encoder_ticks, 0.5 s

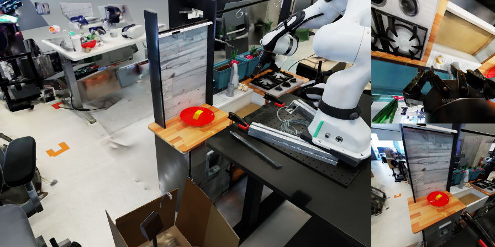R joints -65 65 34 -94 -22 161 -52, 618 -349 111, 38 16 -91, -37 93 1, 58. Camera -324 948 832, 64 -52 -57, -64 -77 0
1307,2783,2429,975,1794,3878,1459,58

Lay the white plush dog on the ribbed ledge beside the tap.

done
